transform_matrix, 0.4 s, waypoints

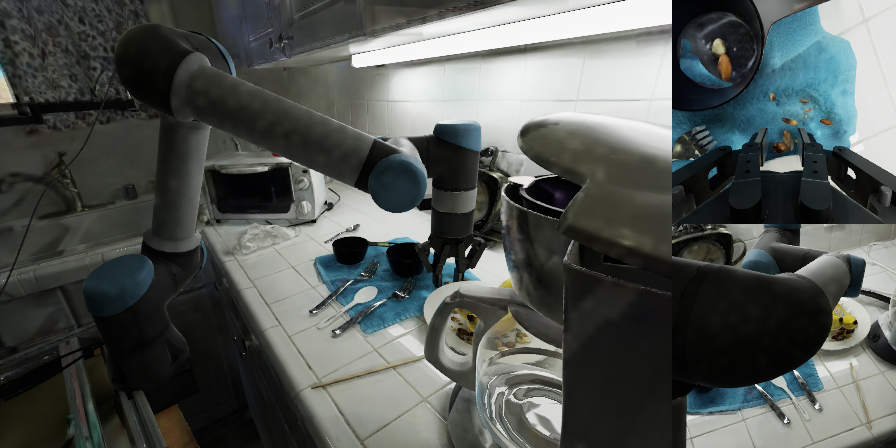R 544 -310 26, 0 0 -100, 87 -50 0, 30. Camera 68 -681 402, 48 79 -39, 83 -55 -8
matrix: 0.498 0.867 -0.004 0.544 0.867 -0.498 0.003 -0.310 0.001 -0.005 -1.000 0.026; gripper: 0.030

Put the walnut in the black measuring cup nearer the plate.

matrix: 0.693 0.721 -0.004 0.518 0.721 -0.693 0.004 -0.286 0.000 -0.005 -1.000 0.024
